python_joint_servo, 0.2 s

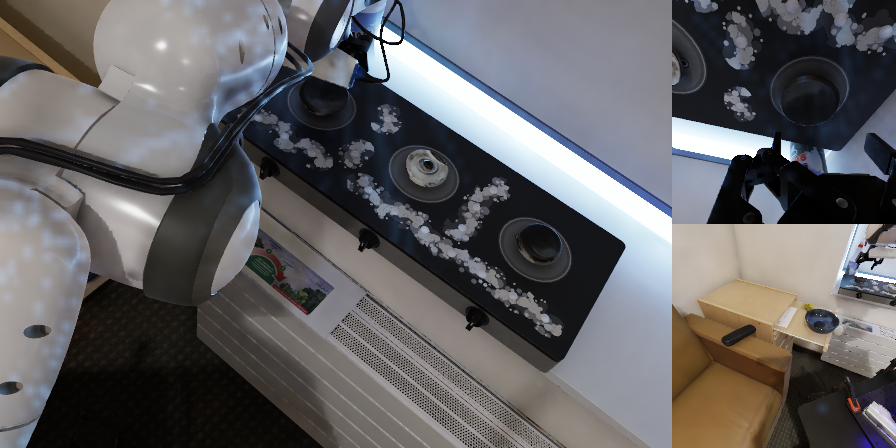R joints -30 55 3 -65 -6 142 1, 763 -404 183, 32 -20 -93, 46 89 -3, 90. Camera -3 -211 885, 54 -21 -82, -10 -98 18
arm.servo_j([-0.515, 0.964, 0.053, -1.134, -0.108, 2.481, 0.021])
arm.gripper.move(0.090)

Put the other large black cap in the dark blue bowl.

arm.servo_j([-0.534, 1.029, 0.068, -1.018, -0.086, 2.426, 0.008])
arm.gripper.move(0.089)
